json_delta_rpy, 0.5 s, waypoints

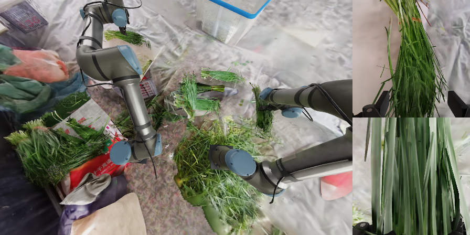R 394 -695 127, -1 0 -100, 6 -100 0, 65. L 929 481 387, 37 25 -90, 92 -21 32, 87. Camera 51 9 946, 28 4 -96, 7 -100 -2

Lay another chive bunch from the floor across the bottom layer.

{"right": {"position": {"x": 19.6, "y": 53.6, "z": 70.2}, "rotation": {"roll": -0.2, "pitch": -0.2, "yaw": 0.0}, "grip": 0.29}, "left": {"position": {"x": 0.1, "y": -0.2, "z": -0.3}}}
